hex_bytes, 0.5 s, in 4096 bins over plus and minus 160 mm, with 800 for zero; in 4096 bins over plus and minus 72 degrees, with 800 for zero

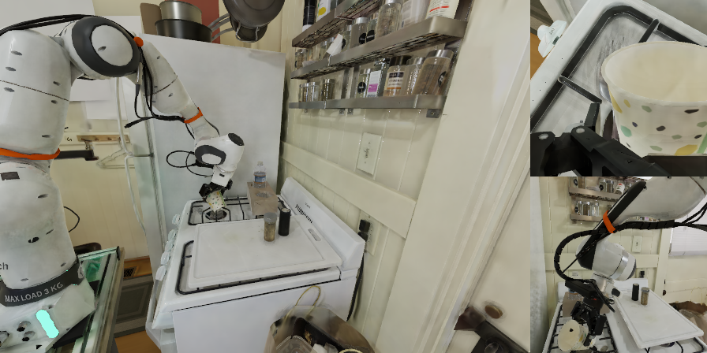R -230 411 880, -37 87 33, 70 2 72, 87. Camera 470, 1 32 95, 100 -5 0

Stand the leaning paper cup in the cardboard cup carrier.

8067F880F800800800007
